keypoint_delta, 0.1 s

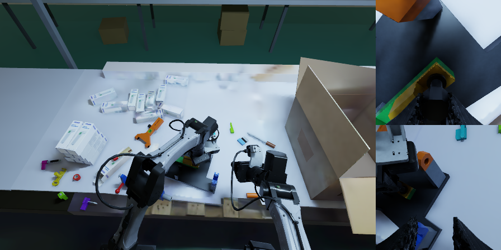R 187 687 348, -40 61 69, 91 34 22, 33. L 34 773 417, 1 100 7, 41 6 -91, 23. Camera 872, -1 78 62, 100 1 0

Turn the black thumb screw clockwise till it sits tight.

R500500500504502501496499499 L501502500485499520511501481
